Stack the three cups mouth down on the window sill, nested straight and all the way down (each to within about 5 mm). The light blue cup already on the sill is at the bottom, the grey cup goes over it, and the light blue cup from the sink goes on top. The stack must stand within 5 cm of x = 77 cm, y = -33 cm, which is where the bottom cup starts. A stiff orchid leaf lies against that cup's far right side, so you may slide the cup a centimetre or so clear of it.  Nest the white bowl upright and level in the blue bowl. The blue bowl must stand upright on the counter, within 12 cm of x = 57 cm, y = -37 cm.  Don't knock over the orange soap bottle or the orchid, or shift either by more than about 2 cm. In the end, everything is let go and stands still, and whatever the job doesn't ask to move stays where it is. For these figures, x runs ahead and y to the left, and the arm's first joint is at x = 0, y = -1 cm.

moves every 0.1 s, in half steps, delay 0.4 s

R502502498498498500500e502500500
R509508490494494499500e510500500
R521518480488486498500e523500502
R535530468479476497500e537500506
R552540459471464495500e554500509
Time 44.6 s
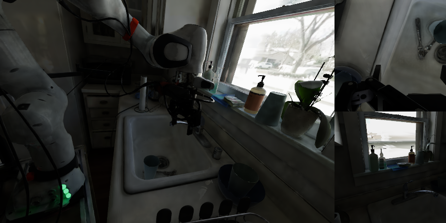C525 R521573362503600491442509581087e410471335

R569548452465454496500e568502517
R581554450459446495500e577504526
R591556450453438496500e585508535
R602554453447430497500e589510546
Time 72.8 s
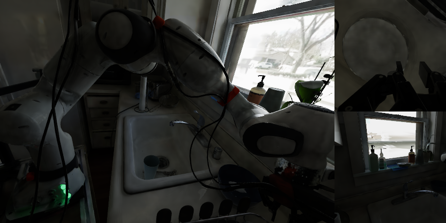C525 R595607306516598487426521565031e478504348

hold
hold
hold
hold
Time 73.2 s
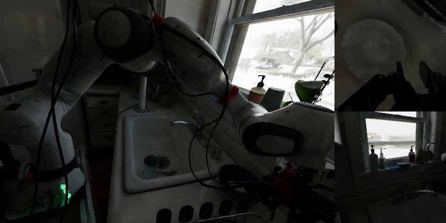C525 R595607306515598487426520565031e477504348

R507522491
R510542484
R511548482
R517556483
R520558487
R523552490
R525546492
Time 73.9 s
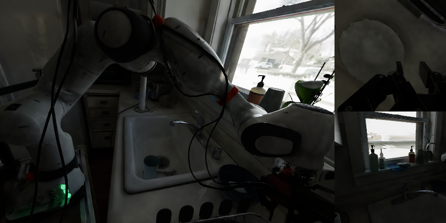C525 R594609306514598487426520565031e478504348

R525532494
R527528493
R527526493
R529528493
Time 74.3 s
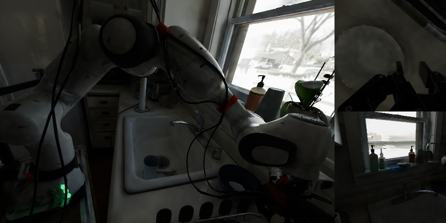C525 R593616304514598486426520564031e479507348

R529532493
R529532493
R530528495
R528522495
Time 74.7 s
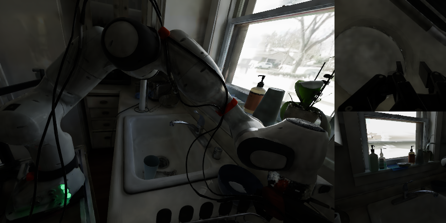C525 R594618304514598486426520564031e480508347

R528516497
R526514498
R526512498
R526514496
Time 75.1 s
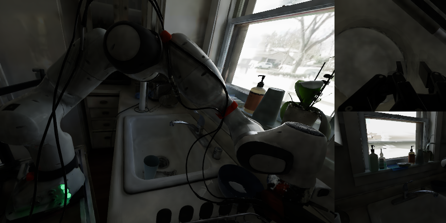C525 R594620304514598486426520564031e481510347

R521512494
R515510495
R510506498
R504500501
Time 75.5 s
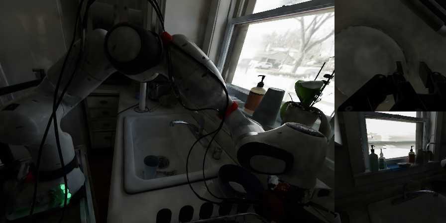C525 R595620304514598486426520564031e482511347

R501498504
R498496502
R496496501
R494498501
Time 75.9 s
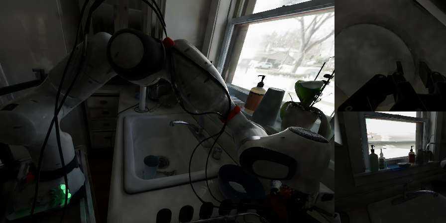C525 R597622303515598487426520564031e483513346

R494498501
R494498501
R494498501
R494498501
R494498501
R494498501
R494498501
R494498501
R494498501
R494498501
R496496501
R496496501
R498496502
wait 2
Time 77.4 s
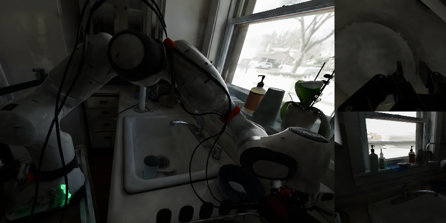C525 R598622303515598487426520564031e483513346

hold
hold
hold
hold
